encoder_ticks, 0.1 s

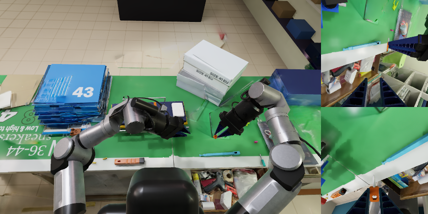R joints 69 -142 -78 -54 -143 98 -47, 398 -319 143, -7 41 -91, -69 -68 -26, 16. L joints -87 38 -41 -94 96 65 5, 376 -160 202, 9 -79 -61, 16 -59 79, 20. Camera -5 -1 922, 59 -6 -81, -4 -100 4
2830,438,1165,1432,421,3167,1518,16,1054,2480,1581,979,3136,2790,2100,20

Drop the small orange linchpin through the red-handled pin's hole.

2813,482,1149,1307,355,3098,1663,0,1026,2453,1561,1002,3118,2798,2148,18
